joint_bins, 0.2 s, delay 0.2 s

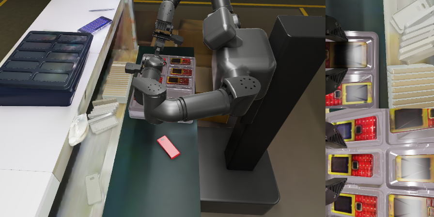R joints 16 -139 10 -128 26 -20 25, 362 -340 124, 25 -3 -97, 6 100 -1, 61. L joints -100 22 -106 -113 168 -1 75, 390 -50 125, 17 -1 -98, -6 -100 0, 55. Camera 237 817 1032, 4 -65 -76, -100 -6 0

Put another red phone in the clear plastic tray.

128 128 128 128 128 128 128 142 133 127 123 131 122 128 123 90
